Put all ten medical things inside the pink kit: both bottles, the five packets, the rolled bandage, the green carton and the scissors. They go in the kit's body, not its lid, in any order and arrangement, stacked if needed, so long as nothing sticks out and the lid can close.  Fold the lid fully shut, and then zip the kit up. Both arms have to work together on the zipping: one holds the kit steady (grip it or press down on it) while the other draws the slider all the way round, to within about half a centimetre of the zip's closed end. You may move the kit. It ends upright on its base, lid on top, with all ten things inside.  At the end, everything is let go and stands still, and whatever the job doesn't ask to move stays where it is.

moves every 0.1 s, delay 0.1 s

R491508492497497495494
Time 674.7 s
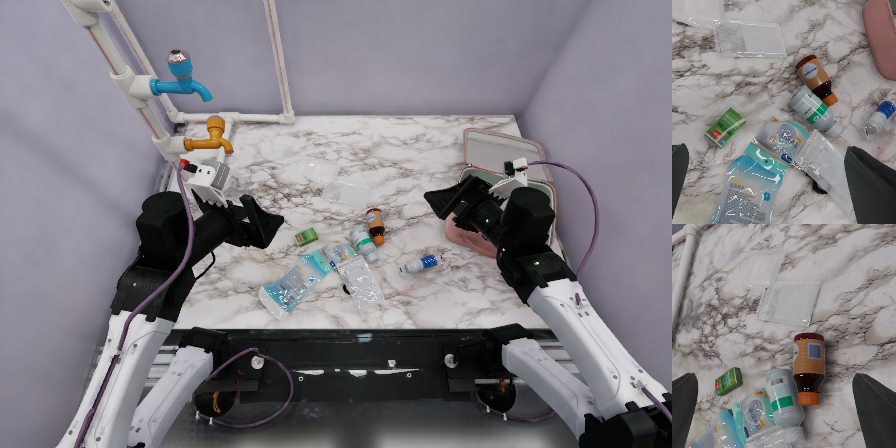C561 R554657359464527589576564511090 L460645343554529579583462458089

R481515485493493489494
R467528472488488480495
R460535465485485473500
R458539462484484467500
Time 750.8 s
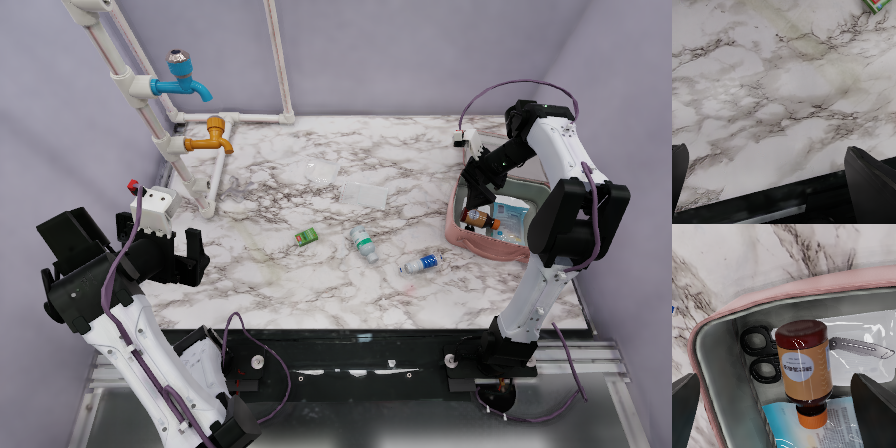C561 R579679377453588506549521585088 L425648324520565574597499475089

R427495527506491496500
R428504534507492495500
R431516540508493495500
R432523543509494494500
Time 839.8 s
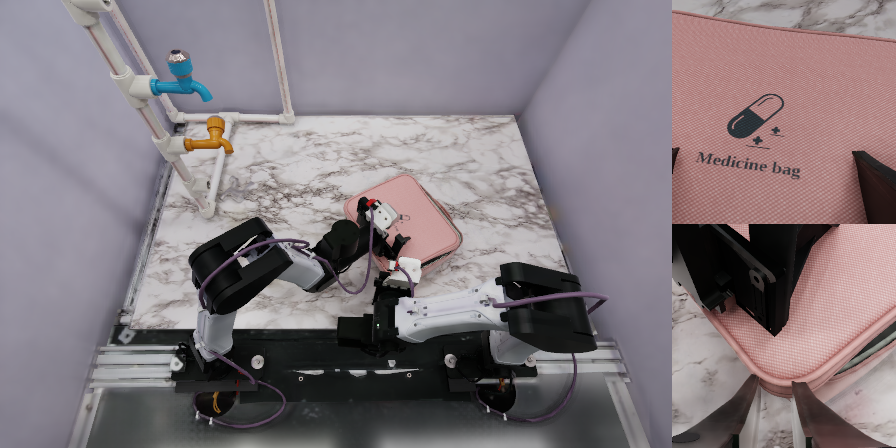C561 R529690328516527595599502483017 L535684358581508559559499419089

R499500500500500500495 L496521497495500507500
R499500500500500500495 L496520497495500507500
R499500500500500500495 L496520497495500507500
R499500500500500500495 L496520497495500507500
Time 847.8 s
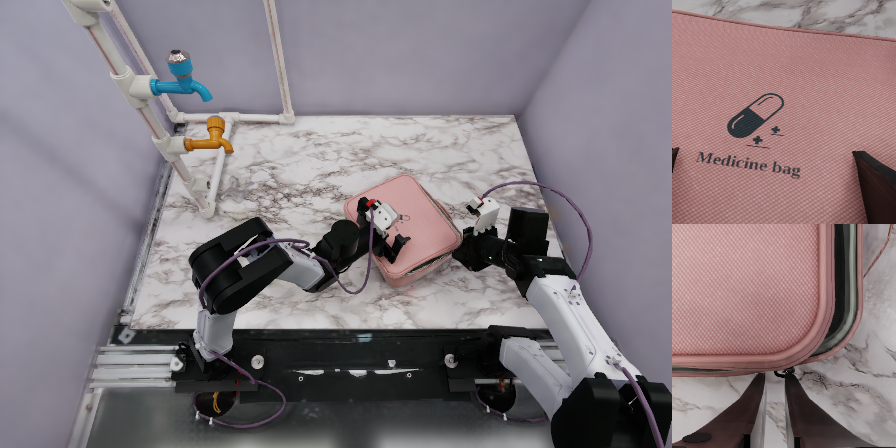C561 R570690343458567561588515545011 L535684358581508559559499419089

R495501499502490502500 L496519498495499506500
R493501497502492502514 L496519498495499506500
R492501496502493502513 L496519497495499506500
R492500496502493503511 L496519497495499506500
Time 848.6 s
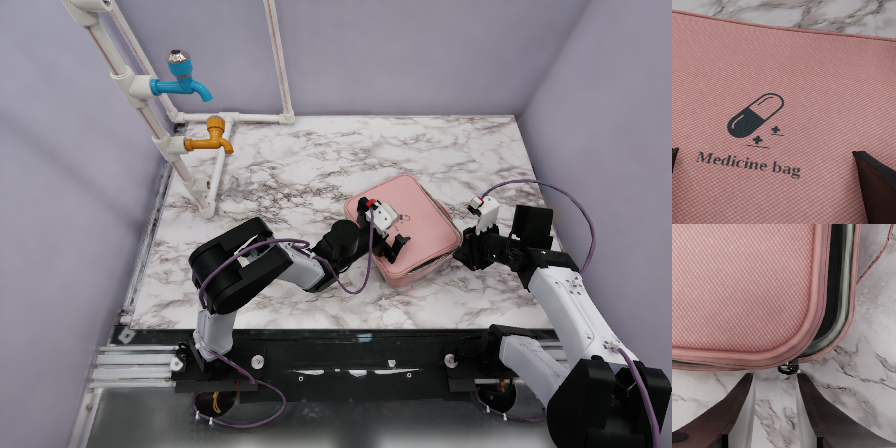C561 R570691343454567558585514551024 L535684358581508559559499419089

R505488490496506508500 L496519497495499506500
R508488489489515514500 L496519497495499506500
R507489491483522519500 L496519497495499506500
R503490495478527523500 L496519497495499506500
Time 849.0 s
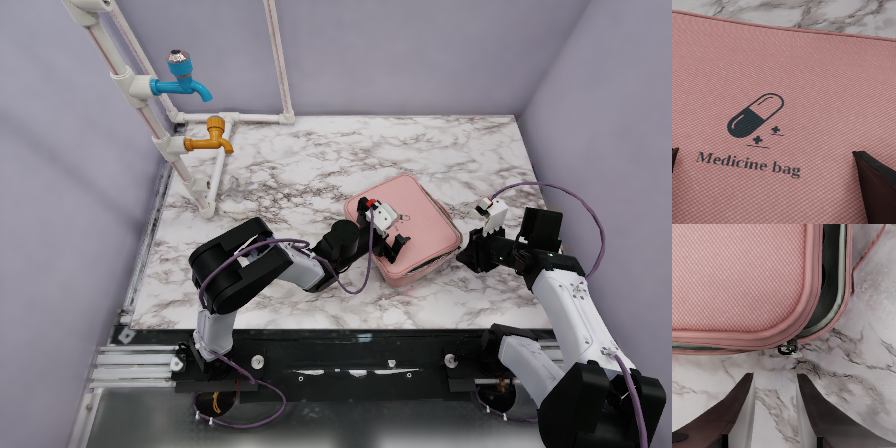C561 R572690341453566559587522545024 L535684358581508559559499419089

R501491498476530526500 L496519497495499506500
R501493499471538531500 L496519498495499506500
R502493499467544535500 L496519497495499507500
R502494500464550539500 L496519497495499506500
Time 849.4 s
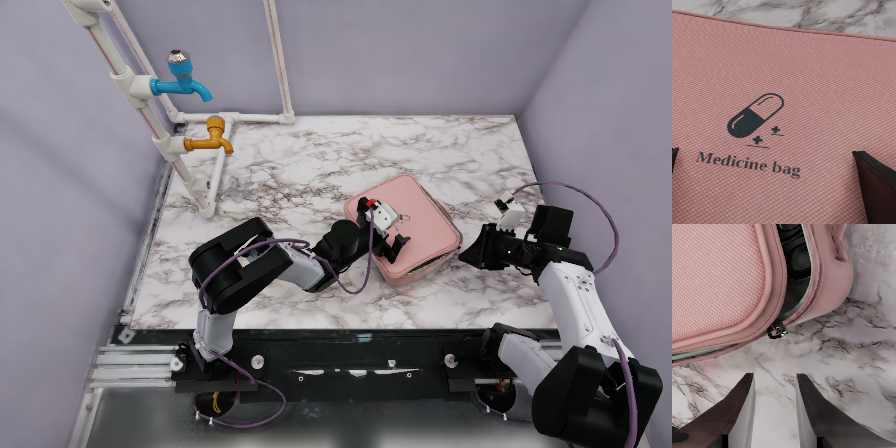C561 R574689339454568557587548512024 L535684358581508559559499419089

R502494500463553540500 L496519497495499506500
R501495500463554540505 L496519497495499506500
R500496499462555540505 L496519497495499506500
R500499498462556541500 L496519497495499506500
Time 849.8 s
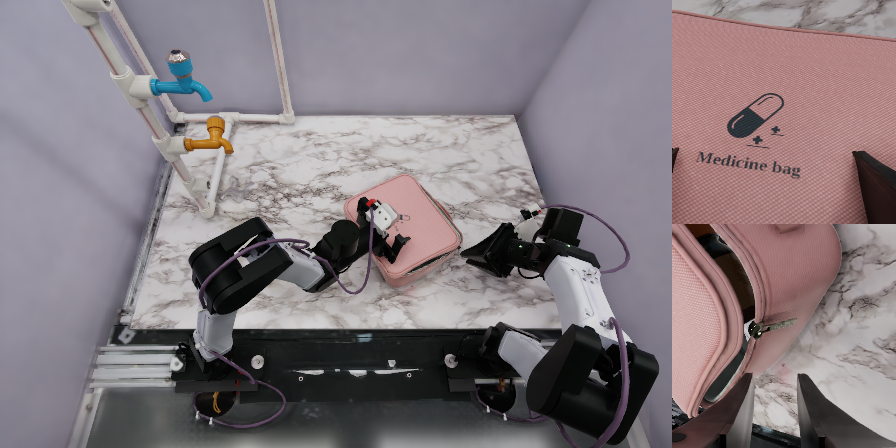C561 R575689339457571556558569456027 L535684358581508559559499419089

R499502496461557541500 L496520498495499507500
R499506493460557540500 L496519497495499506500
R498507492461556539500 L496519497495499506500
R500506494466549533500 L496519497495499507500
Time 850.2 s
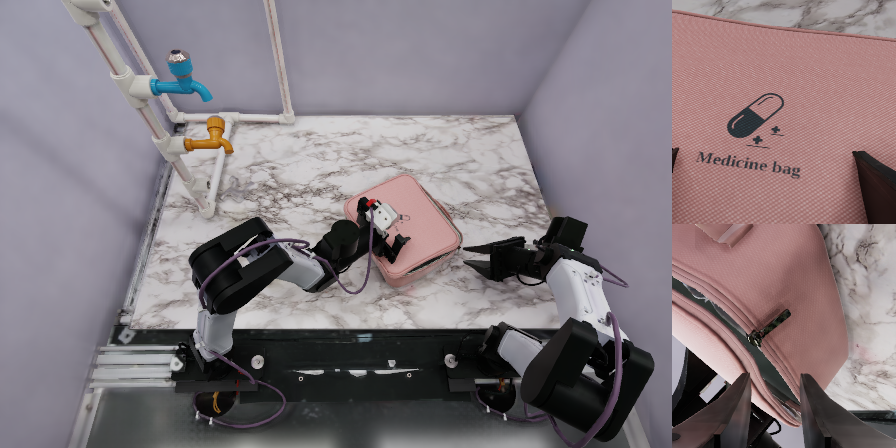C561 R574688338458574553501559419028 L535684358581508559559499419089

R501505495470542527500 L496519498495499506500
R502505496478529518500 L496519497495499506500
R503506496484519511500 L496520497495499507500
R502507495489512506500 L496520497495499507500
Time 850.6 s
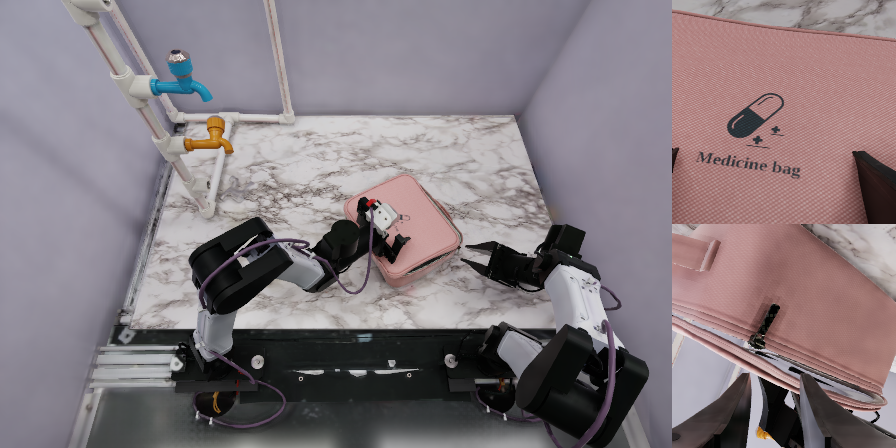C561 R573688338457575551461535415028 L535684358581508559559499419089

R502507495492508503500 L496519497495499506500
R502507494493506502500 L496519497495499506500
R502506495494505501500 L496519498495499506500
R502505495494504500500 L496519497495499507500
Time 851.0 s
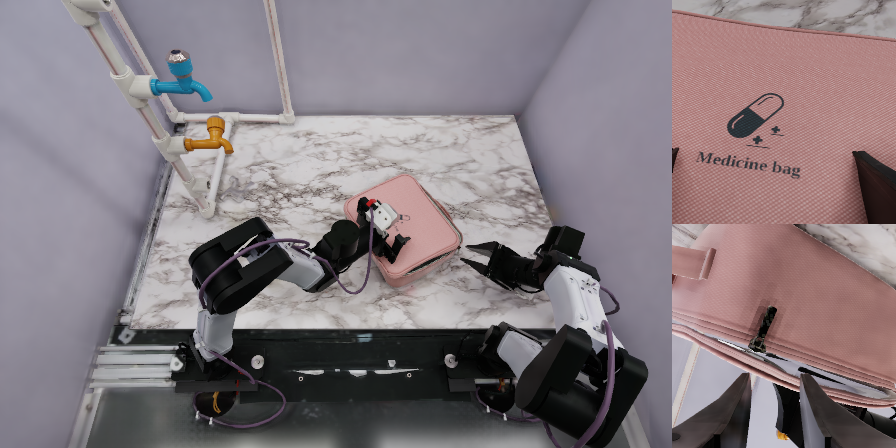C561 R574688338457575550454530416028 L535684358581508559559499419089

R501504496496502500500 L496519497495499506500
R501503498 L496519497495499506500
R500501499 L496520498495499507500
L496519497495499506500
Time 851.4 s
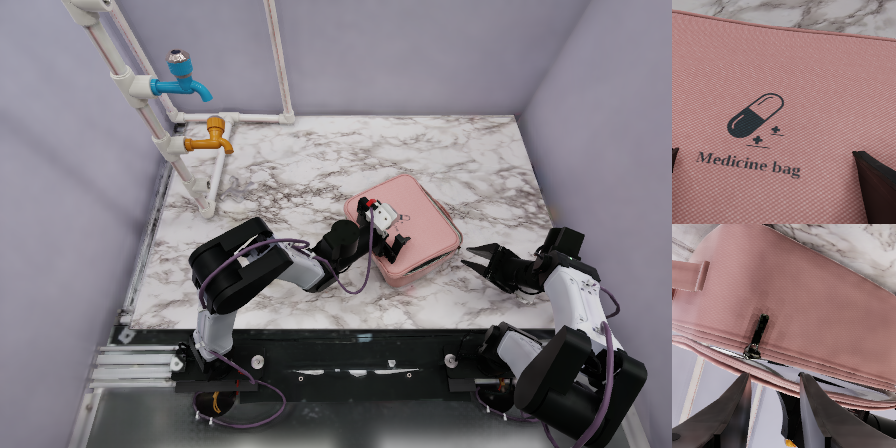C561 R574689337459577548452526416028 L535684358581508559559499419089

L496519497495499507500
L496519497495499506500
L496519498495499506500
R499503505499500501500 L496519497495499506500
R498505509498501501500 L496519497495499507500
R497506510 L496520497495499507500
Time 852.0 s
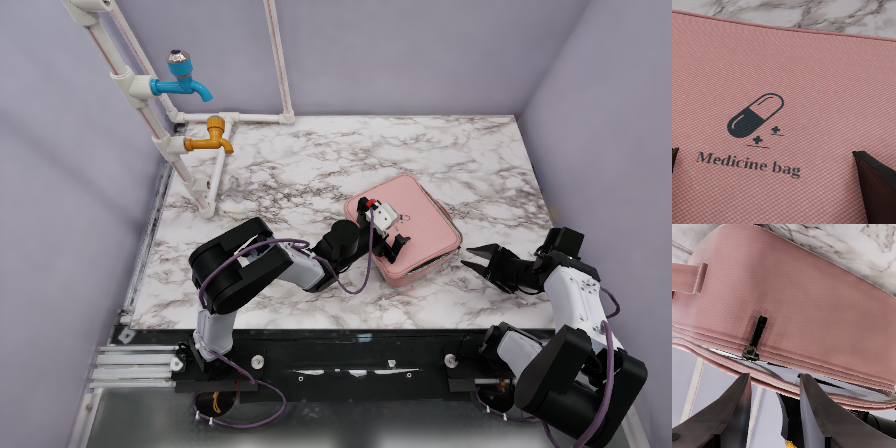C561 R574690337458578547451524416028 L535684358581508559559499419089

R496505512 L496519498495499506500
R496504512 L496519498495499506500
R495504511 L496519497495499506500
R497503510 L496520497495499507500
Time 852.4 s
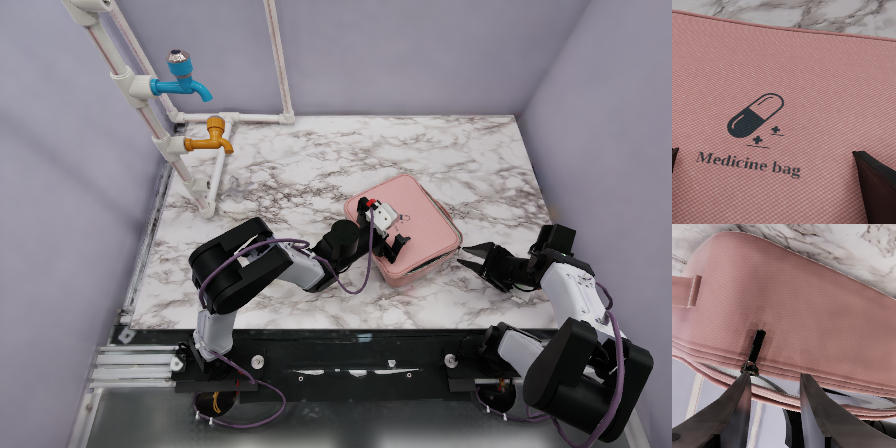C561 R572692339458579545451522416028 L535684358581508559559499419089

R499501508 L496520497495499507500
R501500507502501499495 L496520497495499507500
R501500505502500500495 L496519497495499506500
R500500505502500500495 L496519498495499506500
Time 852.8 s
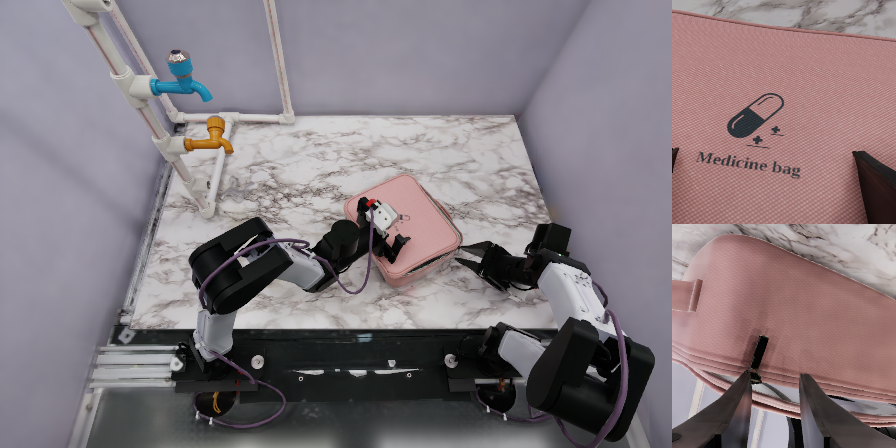C561 R572692340458579546450522416026 L535684358581508559559499419089

R500499504502500500495 L496519497495499506500
R500498504502500499495 L496519497495499506500
R499498503502499499495 L496520497495499507500
R499499502501499500495 L496519497495499507500
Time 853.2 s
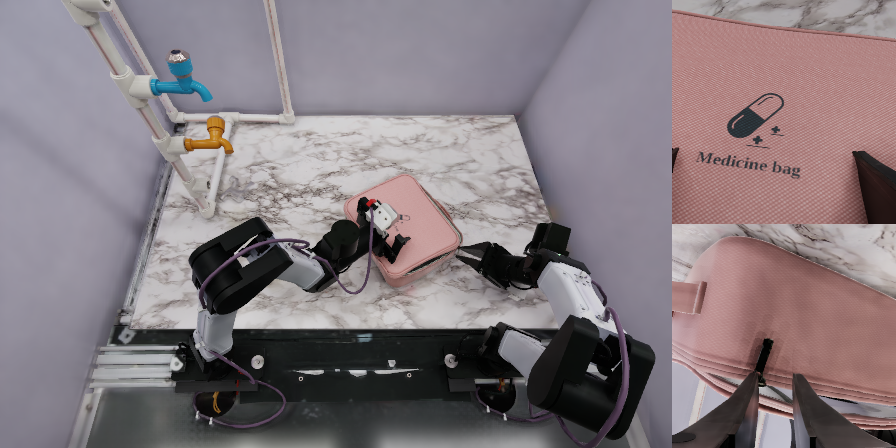C561 R572693340458578546450523416020 L535684358581508559559499419089

R500499501501500500495 L496519497495499506500
R500499500500500500495 L496519497495499506500
R500500500500500500495 L496519498495499506500
R500500499500500500495 L496519498495499506500
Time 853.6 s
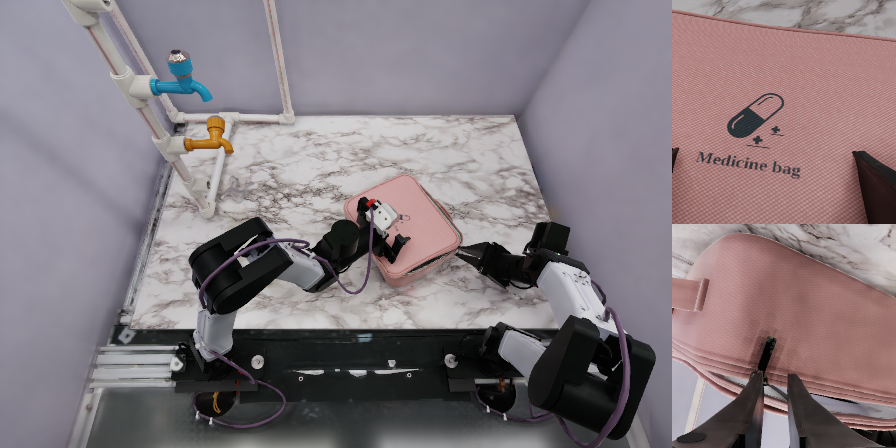C561 R572692341458578547450524417013 L535684358581508559559499419089

R500500499500500500495 L496519497495499506500
R500500499499500500495 L496519497495499506500
R500500499499500500495 L496519498495499506500
R500500499499500500495 L496519497495499506500
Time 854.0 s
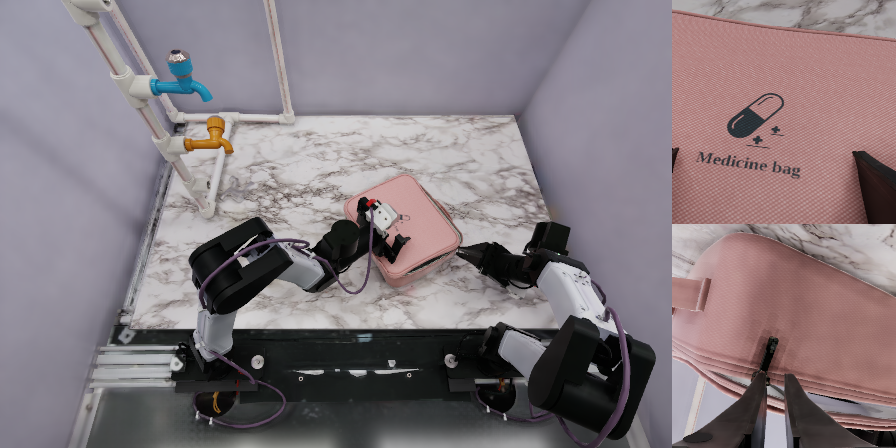C561 R572692341459578547450524417011 L535684358581508559559499419089

R500500499500500500509 L496519497495499506500
L496519497495499507500
L496519497495499507500
L496520497495499506500
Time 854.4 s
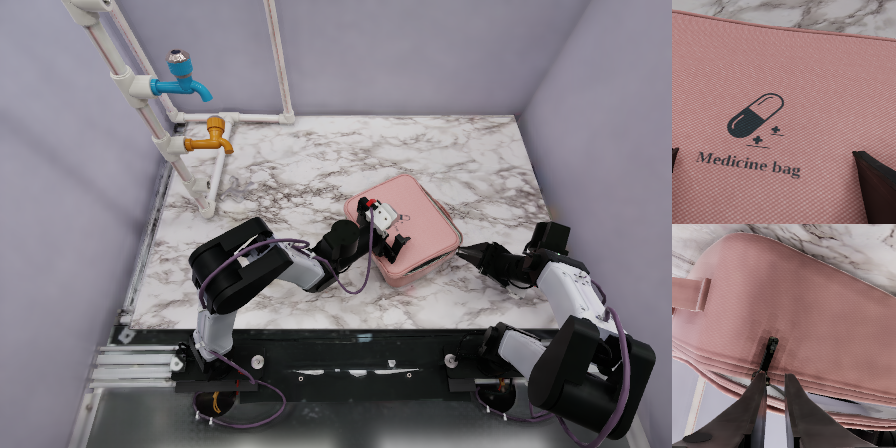C561 R572692341459578547450524417011 L535684358581508559559499419089

L496520497495499506500
L496519497495499506500
L496519497495499507500
L496519497495499507500
L496519497495499506500
L496520497495499506500
L496520497495499506500
L496519498495499507500
L496519497495499507500
L496520497495499507500
L496520497495499506500
L496520498495499507500
L496519498495499507500
R502500501498500501500 L496520498495499507500
R504500502497500501500 L496520497495499506500
R506500504495500502500 L496520497495499506500
R507500506493500502500 L496519498495499507500
R510499508491499502500 L496519497495499506500
R511499509490498501500 L496519497495499506500
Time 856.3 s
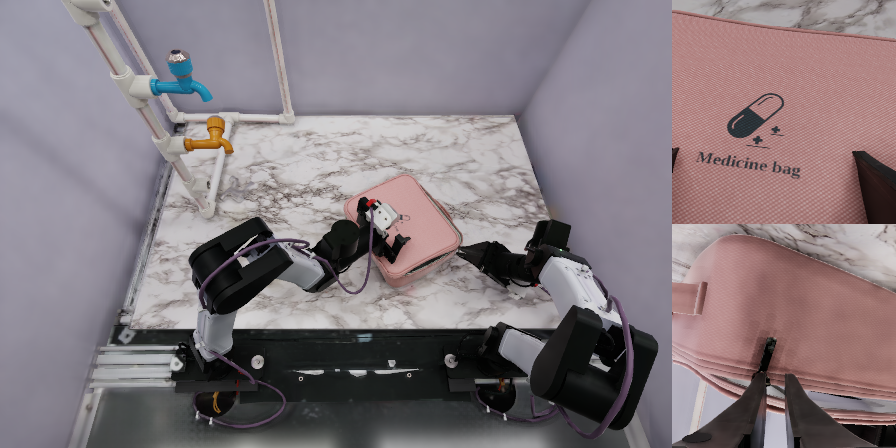C561 R572692341456579543450518415011 L535684358581508559559499419089

R513499511489495500500 L496519498495499506500
R513499512490492499500 L496519498495499506500
R513499514491488497500 L496520498495499507500
R511499515493485496500 L496519497495499506500
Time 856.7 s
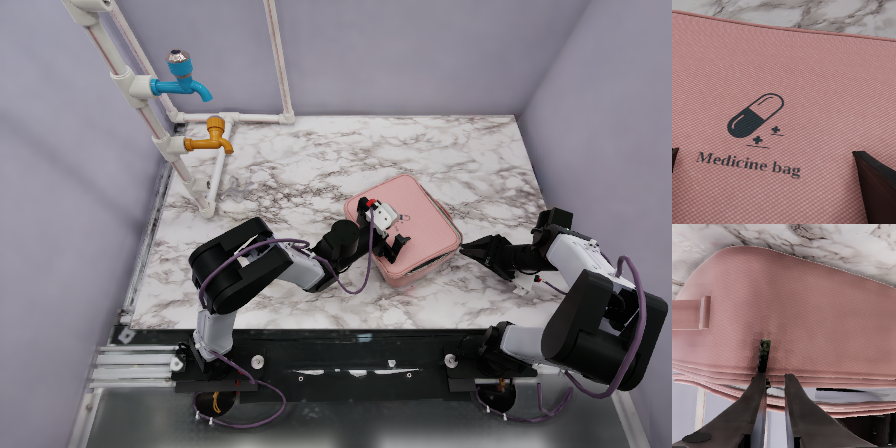C561 R574692343451582530453505412011 L535684358581508559559499419089

R509498516495482495500 L496520497495499507500
R508498516497479495500 L496520498495499507500
R506498514498475494500 L496520498495499506500
R504498513499473494500 L496519497495499506500
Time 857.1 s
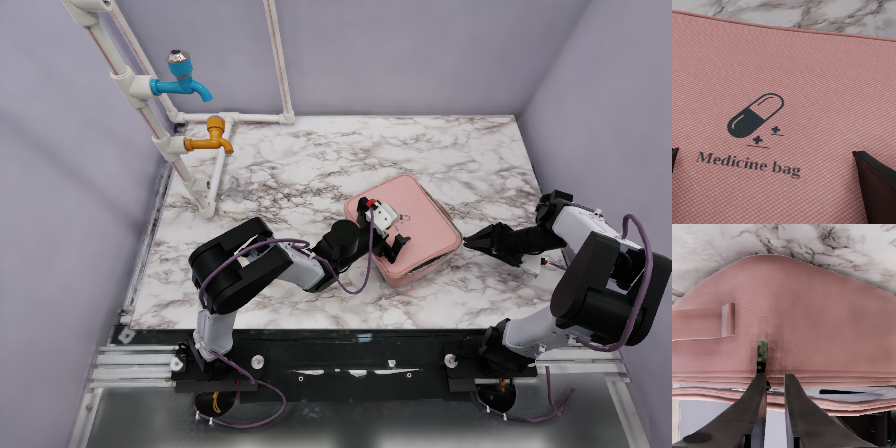C561 R578692348450585517467500406011 L535684358581508559559499419089

R502498511499471494500 L496519497495499507500
R500498510499470494500 L496519497495499506500
R499499510500469494500 L496519498495499506500
R498499511500469494500 L496519498495499506500
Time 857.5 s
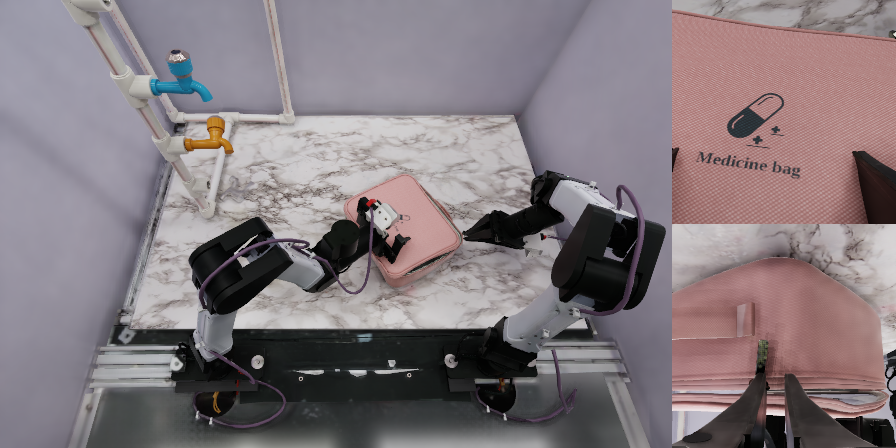C561 R579692352453588504492500400011 L535684358581508559559499419089

R497499511500469493500 L496519497495499507500
R496499512500469493500 L496520497495499506500
R494499513501471492500 L496520498495499507500
R493500514501473492500 L496520498495499507500
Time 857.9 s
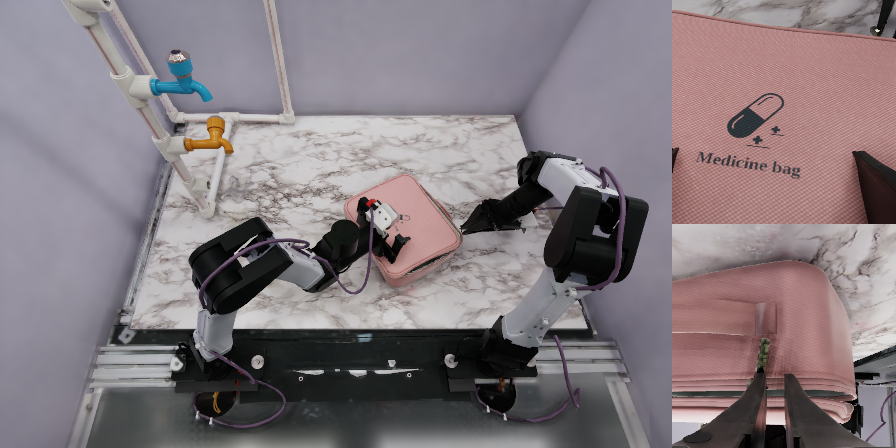C561 R578692356460591492520500402011 L535684358581508559559499419089

R493500516502477492500 L496520497495499506500
R492501518502481491500 L496519497495499506500
R491501519502487491500 L496519497495499507500
R491501520503491491500 L496519498495499506500
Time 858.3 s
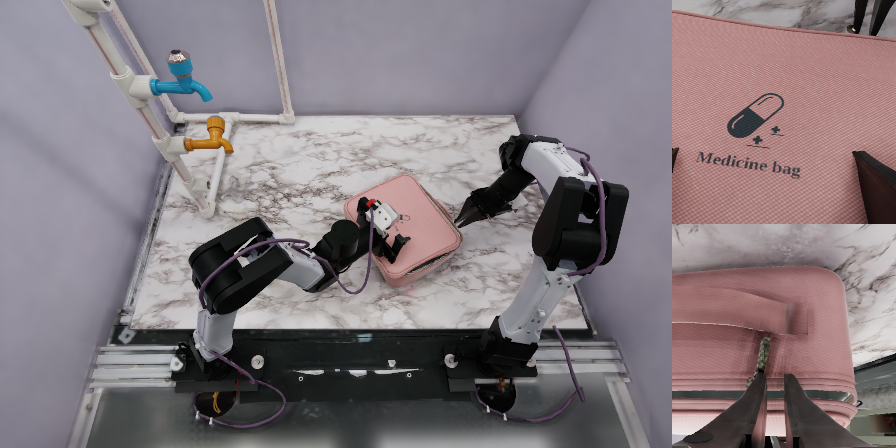C561 R575692362469594487540500408011 L535684358581508559559499419089

R490501522503495491500 L496519498495499506500
R490502523503497492500 L496520498495499507500
R489502526504499492500 L496520497495499507500
R487502527504500492500 L496520497495499506500
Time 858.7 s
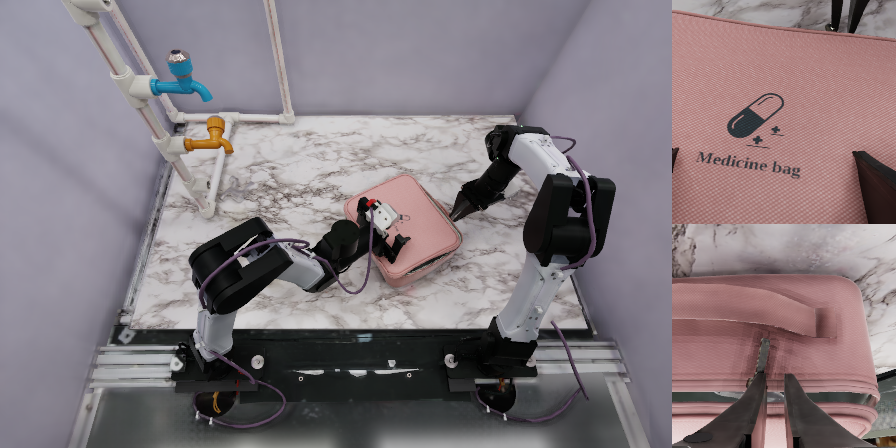C561 R573692366479597488547499412011 L535684358581508559559499419089

R487502529505501491500 L496520498495499506500
R486502531506501491500 L496519497495499506500
R485502532507501492500 L496519497495499506500
R484502533507501492500 L496520498495499507500
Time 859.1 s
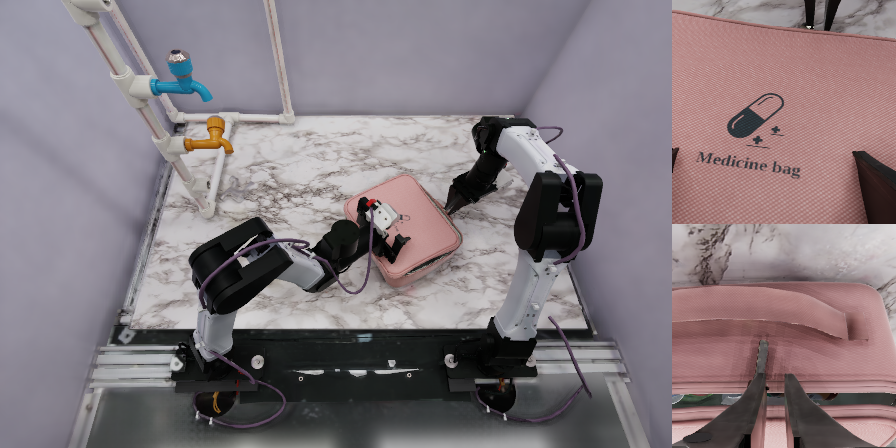C561 R570691371488599490550497413011 L535684358581508559559499419089

R483502533507501493500 L496519498495499507500
R483502534508501493500 L496519498495499506500
R483503532508501495500 L496519497495499506500
R484503530507501496500 L496520498495499507500
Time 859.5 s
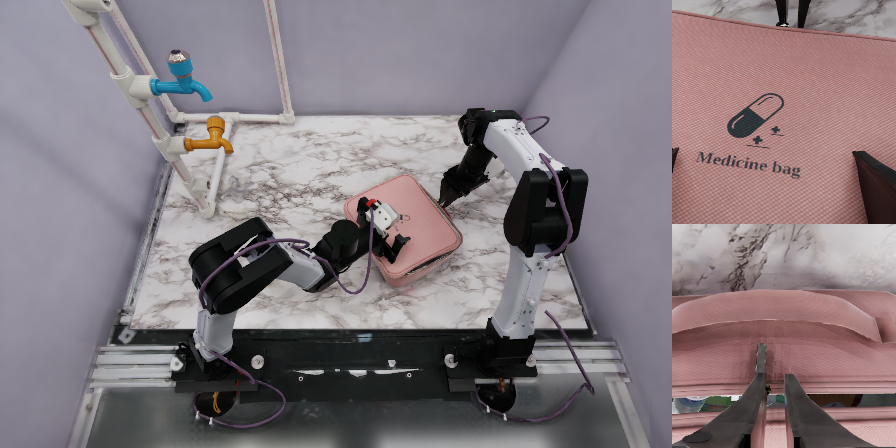C561 R568691377496600492552496414011 L535684358581508559559499419089

R487503525506502498500 L496519498495499506500
R489503521505502499500 L496520497495499506500
R491503517505503500500 L496519497495499507500
R492503516505502500500 L496519497495499507500
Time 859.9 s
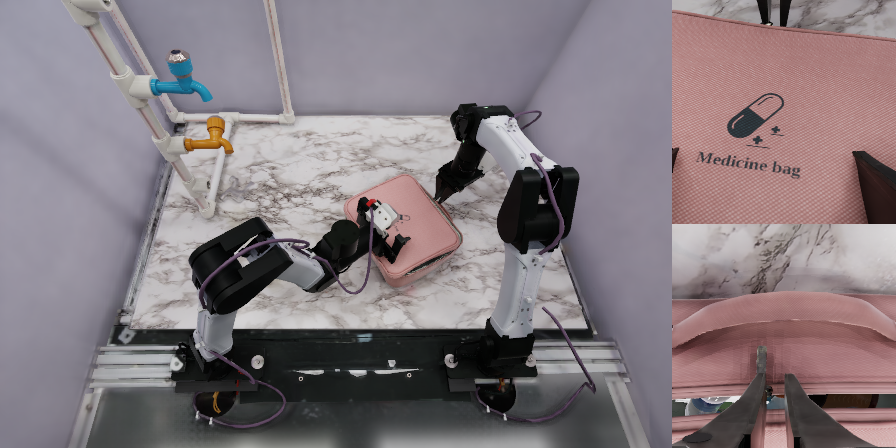C561 R566691379499600494552495415011 L535684358581508559559499419089

R492503516505502500500 L496519498495499506500
R492503515505501500500 L496520498495499506500
R492503515505501501500 L496520497495499507500
R494503512504501501500 L496519497495499507500
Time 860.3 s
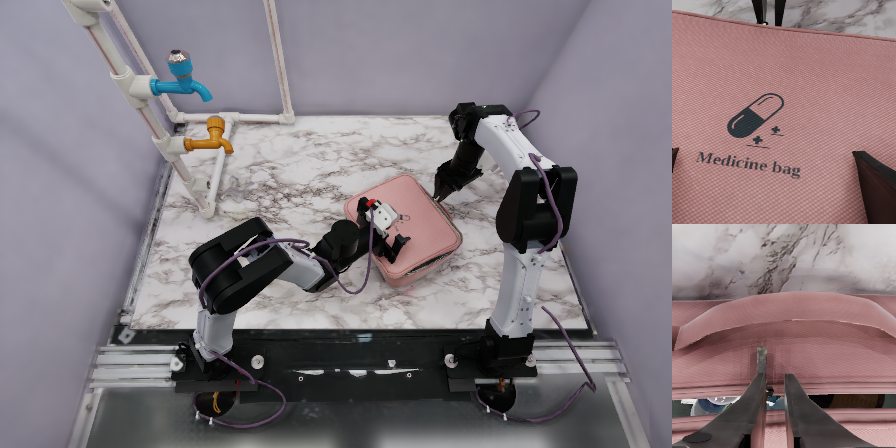C561 R565691381500600495551496414011 L535684358581508559559499419089

R496503510503501501500 L496519498495499506500
R497503507 L496519498495499506500
R498503505 L496519498495499506500
R500503502 L496519497495499507500
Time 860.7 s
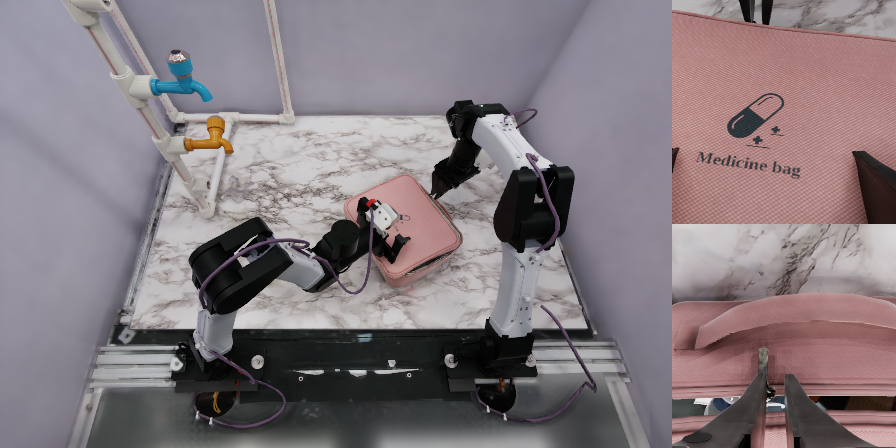C561 R564691383499600498550499414011 L535684358581508559559499419089

R501503500 L496519497495499506500
R502503498 L496519497495499506500
R503503497 L496519498495499506500
R503502496 L496519498495499506500
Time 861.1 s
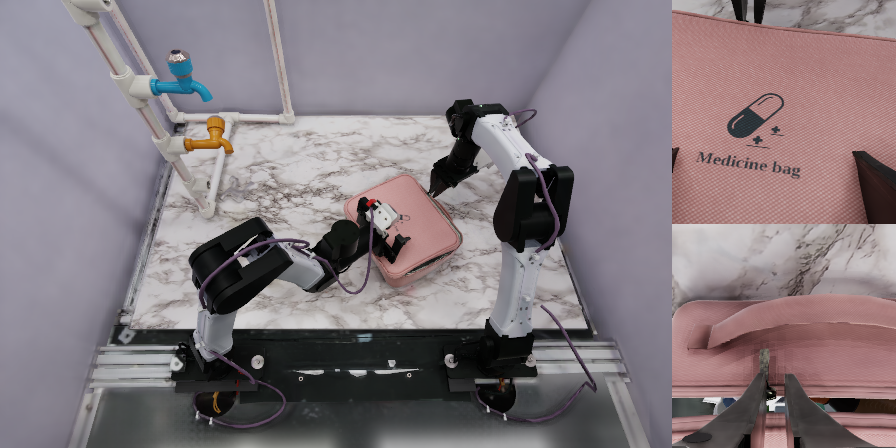C561 R563692384498600500550501413011 L535684358581508559559499419089

R503502495 L496519497495499506500
R503502495 L496519498495499506500
R503502495 L496519497495499507500
R503502495 L496519497495499506500
R501502501 L496519497495499506500
R498503507499498499500 L496519498495499506500
R495502512500498499500 L496519497495499506500
R493502514502497499500 L496519497495499506500
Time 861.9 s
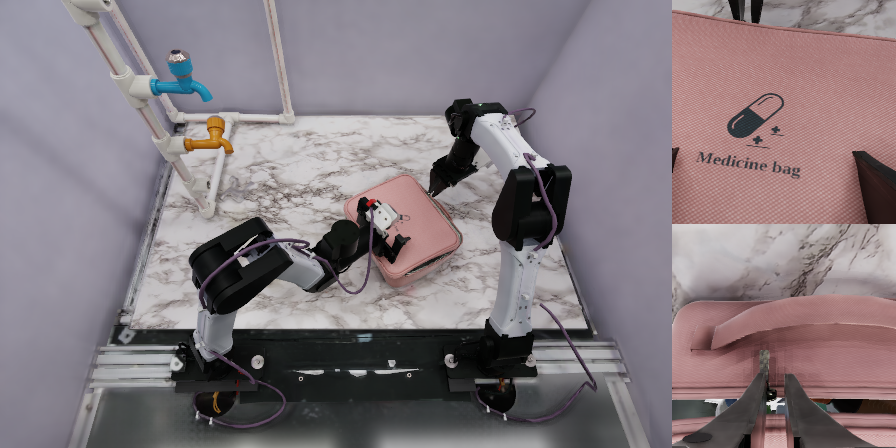C561 R563692385498600499550500414011 L535684358581508559559499419089

R491501518505496499500 L496519498495499506500
R489501520507496499500 L496519497495499506500
R488500523509494499500 L496519497495499506500
R486500525510492500500 L496519497495499506500
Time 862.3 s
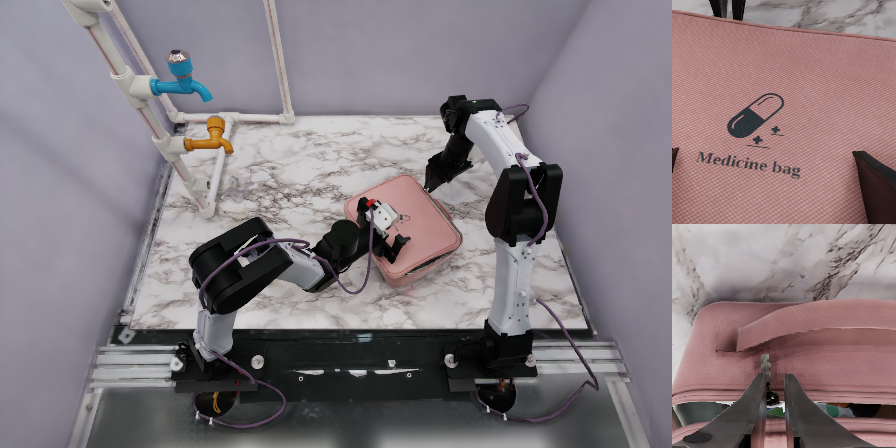C561 R560692389497600501552502415011 L535684358581508559559499419089

R484499528512486500500 L496519498495499506500
R482499529513481500500 L496519498495499506500
R481498529513473498500 L496519497495499506500
R480498527513467497500 L496519497495499506500
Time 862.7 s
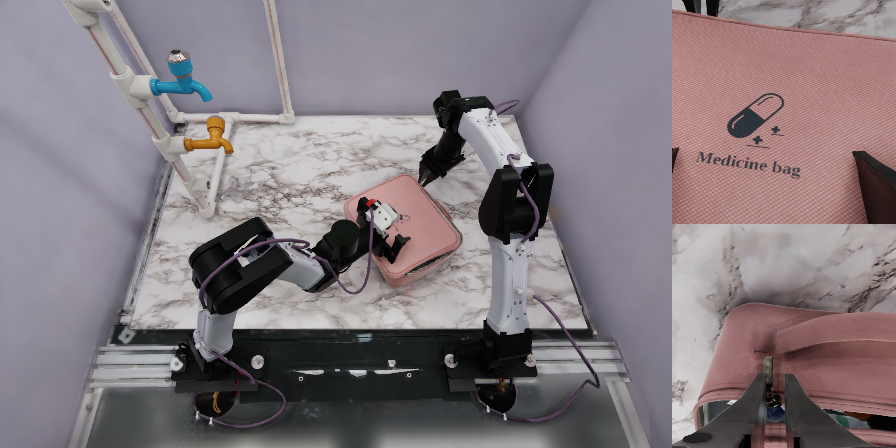C561 R557693395496600508561508421011 L535684358581508559559499419089

R480498523512462496500 L496519498495499506500
R481498518511459495500 L496519497495499506500
R483498512509458493500 L496519497495499506500
R484498508508458492500 L496519497495499506500
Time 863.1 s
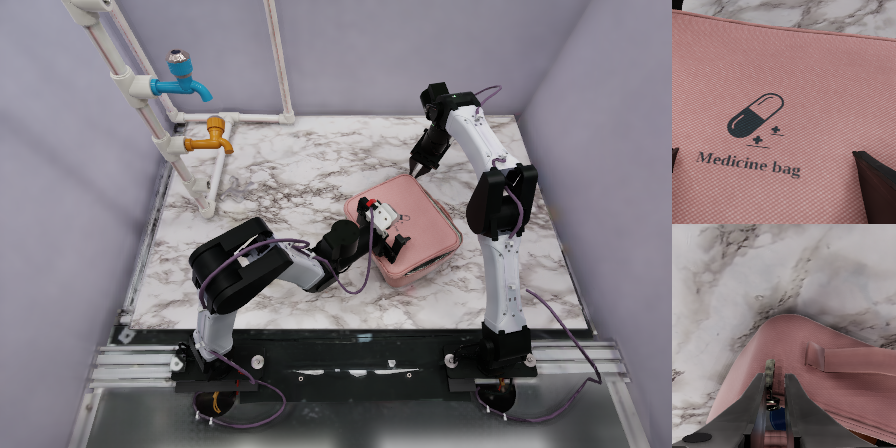C561 R551693402494598517583514446011 L535684358581508559559499419089

R485497505508458492500 L496519498495499506500
R487497502507458491500 L496519498495499506500
R486497500507457490500 L496519498495499506500
R484497499507457490500 L496519498495499506500
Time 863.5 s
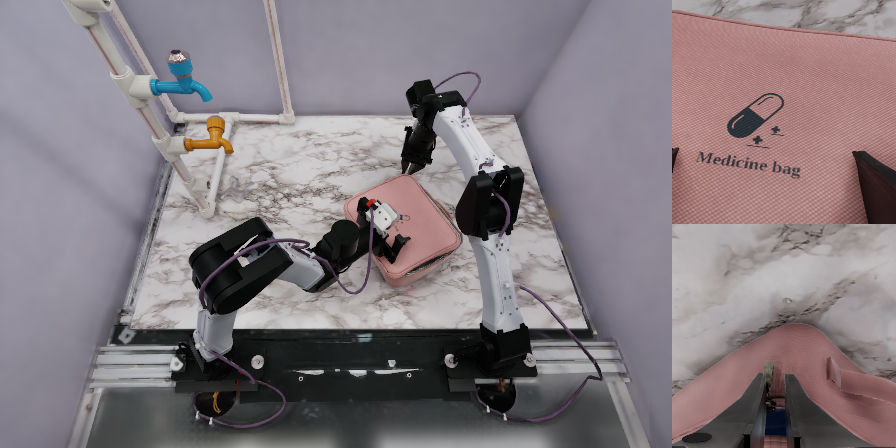C561 R546693404492597522597512480011 L535684358581508559559499419089

R481497496506457490500 L496519497495499506500
R477497494506458491500 L496519497495499506500
R475497491505463492500 L496519498495499506500
R475497489504468493500 L496519498495499506500
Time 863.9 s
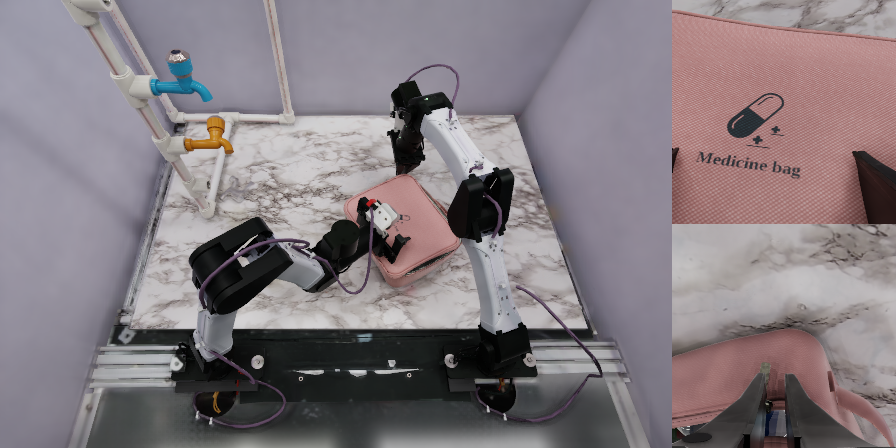C561 R541693403492597524598504517011 L535684358581508559559499419089

R477497488502476496500 L496519497495499506500
R477494486501483498500 L496519497495499506500
R475493484500489500500 L496519498495499506500
R475492484499492501500 L496519497495499506500
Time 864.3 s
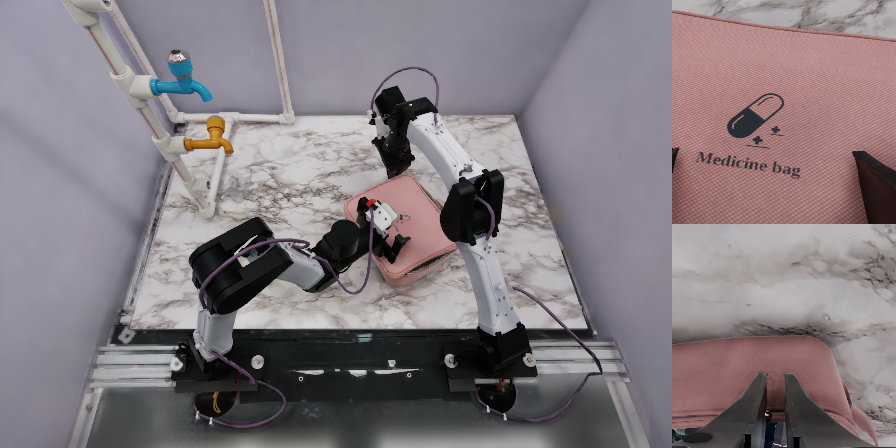C561 R535694402492597525592498538011 L535684358581508559559499419089

R475492483499495502500 L496519497495499506500
R475491483499496502500 L496519498495499506500
R475492483499496502500 L496519498495499506500
R474491482499496503500 L496519497495499506500
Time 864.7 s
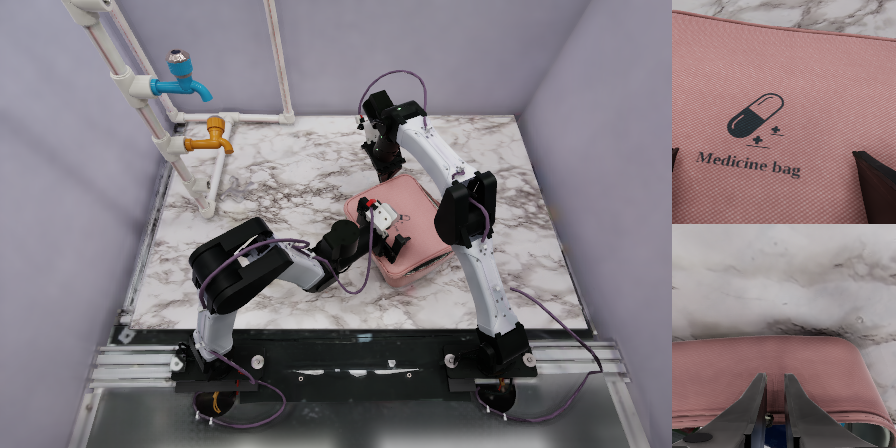C561 R529694399491597524590497543011 L535684358581508559559499419089

R474491481499497503500 L496519498495499506500
R475491481499497503500 L496519498495499506500
R475491481499497503500 L496519498495499506500
R475490480500496503500 L496519497495499506500
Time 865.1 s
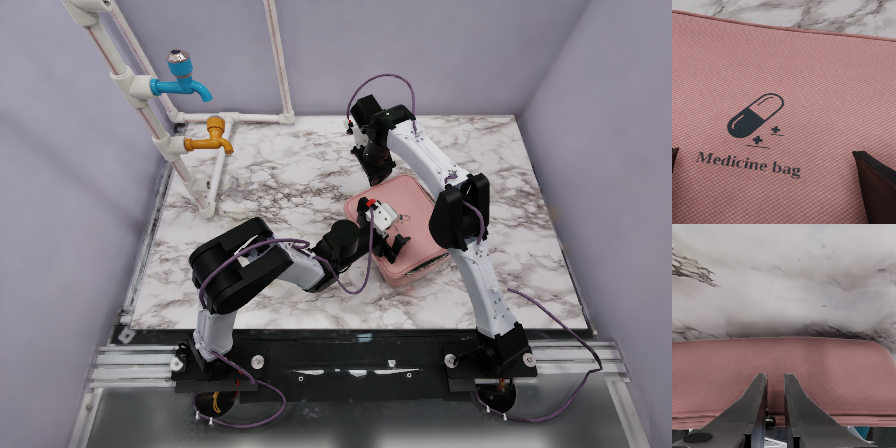C561 R522695396490597523588498547011 L535684358581508559559499419089

R475489480500495503500 L496519498495499506500
R476488479500495503500 L496519497495499506500
R475482482501493503500 L496519497495499506500
R475480483502493503500 L496519498495499506500
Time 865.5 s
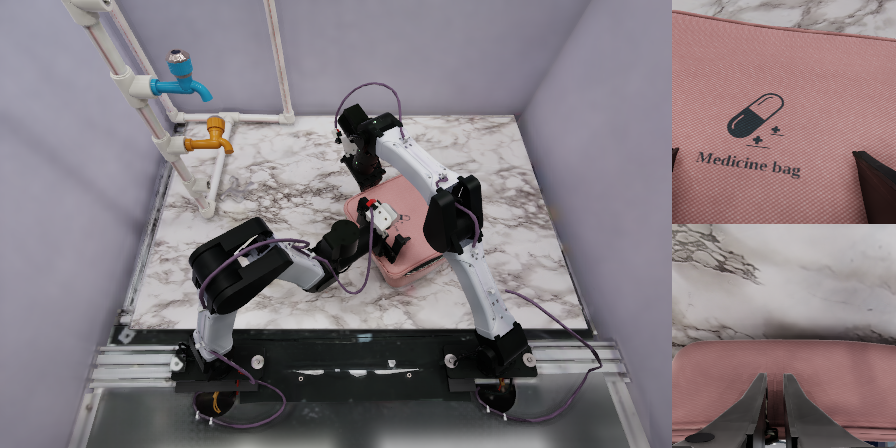C561 R516697391490597521586498551010 L535684358581508559559499419089

R475479481502490502500 L496519498495499506500
R474479479502487501500 L496519498495499506500
R473479477502483499500 L496519498495499507500
R473480475502479497500 L496519498495499506500
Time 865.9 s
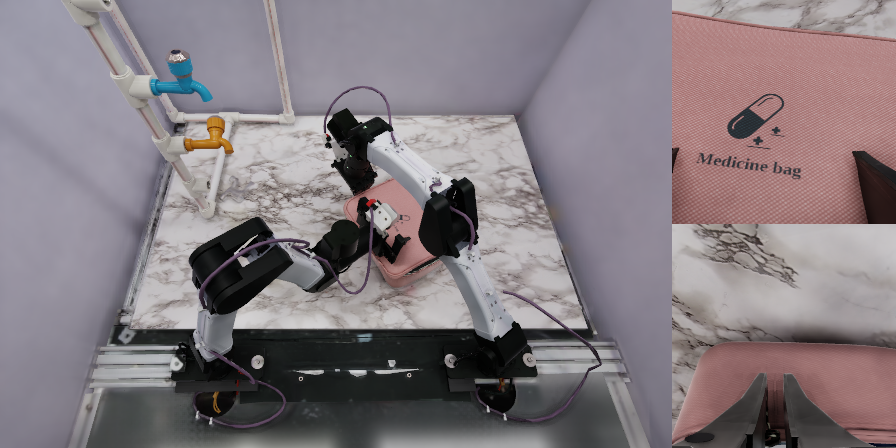C561 R511697388489597522582496557010 L535684358581508558559499419089

R476481473502480495500 L496519498495499507500
R480482473502482494500 L496519498495499506500
R486483473501487494500 L496520498495499506500
R492483476501491494500 L496519498495499506500
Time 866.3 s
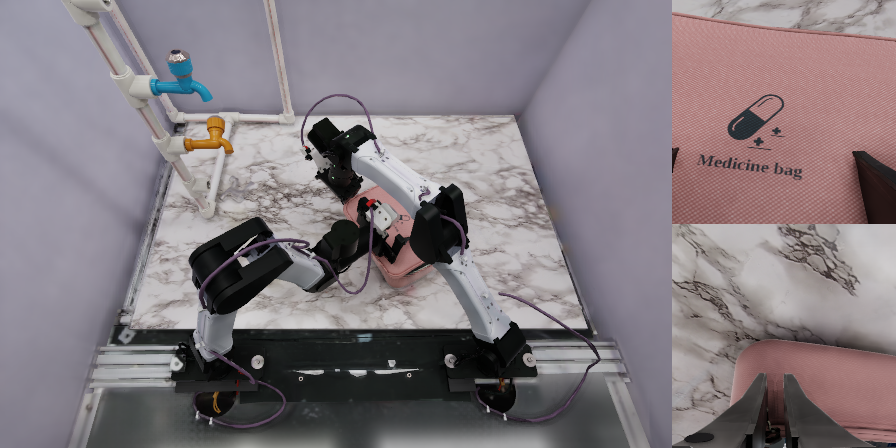C561 R502697382489597521571493570010 L535684358581508558559499419089

R497483480500495495500 L496519498495499506500
R497483479499497497500 L496519498495499506500
R497483482 L496519498495499506500
R498483484 L496519498495499506500
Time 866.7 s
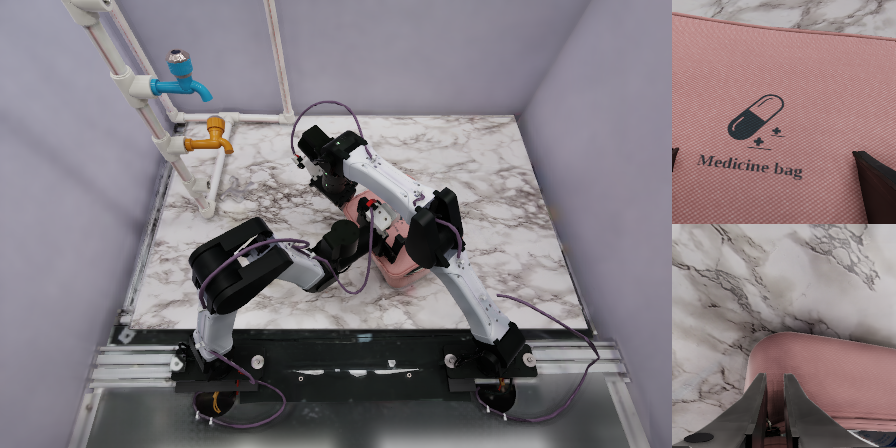C561 R501696379493597523567488573010 L535684358581508558559499419089

R499483486 L496519498495499506500
R500483487 L496519498495499506500
R500483488 L496519498495499506500
R500483488 L496519498495499506500
R500483489 L496519498495499506500
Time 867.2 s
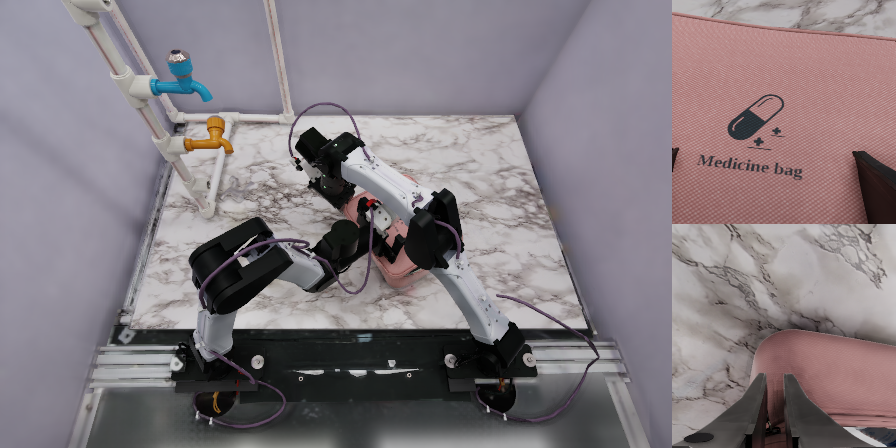C561 R500696378494597522566487574010 L535684358581508558559499419089

R501484490 L496519498495499506500
R501484491 L496519498495499506500
R502484492 L496519498495499506500
R502485492 L496519498495499506500
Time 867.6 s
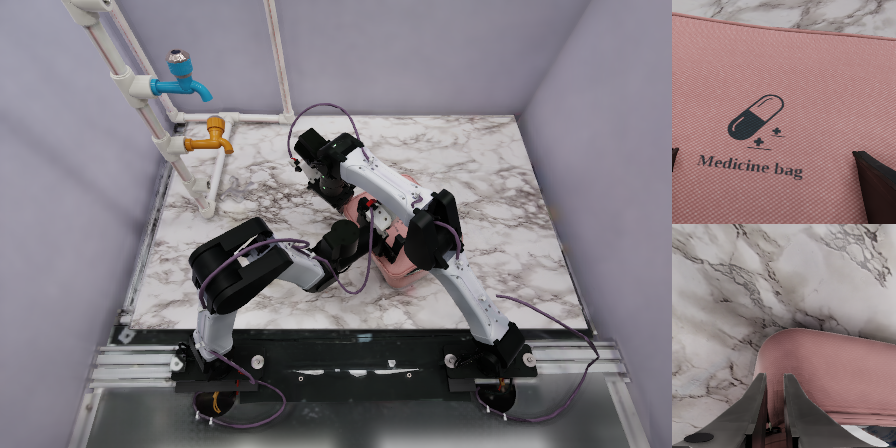C561 R500696377494597522566488574010 L535684358581508558558499419089

R502486494 L495520498495499507500
R501487497 L495520498495499507500
R501488501 L494520499495498507500
R501490504 L494520500495498507500
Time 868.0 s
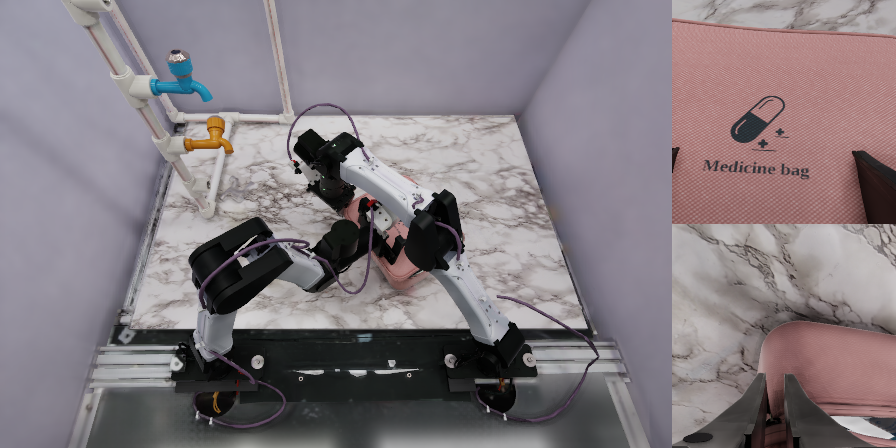C561 R500695374494598518566490575011 L535684357582507557557499418089

R501492506503501501500 L494520500495497507500
R501492507504501501500 L494520500495497507500
R500494507504501501500 L494520500495497507500
R500495507503500501500 L493520501495497507500
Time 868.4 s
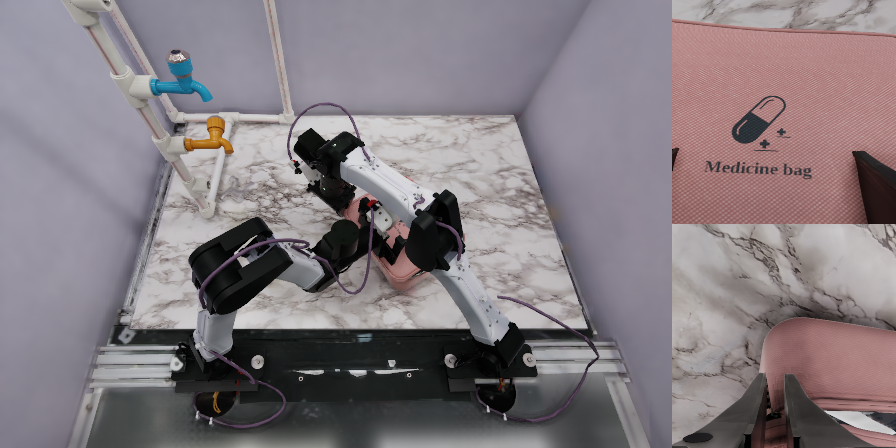C561 R500694373494598518566491574011 L535684357582507556556499417089

R500496507503500501500 L493520501495497507500
R499498508503500500500 L493520501495497507500
R499498507503500500500 L493520501495497507500
R499499507503500500500 L493520501495497507500
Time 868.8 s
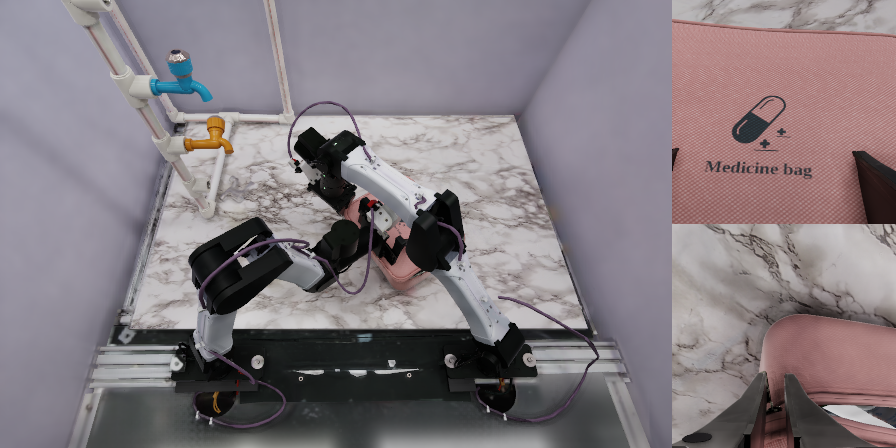C561 R500693373493598518566491574011 L535684357583507556556500417089

R499501507 L493521501494496507500
R499501507 L493521501494496506500
R499501507 L493521501494496506500
R499501506 L493521501494496506500
R499502506 L493521501494496506500
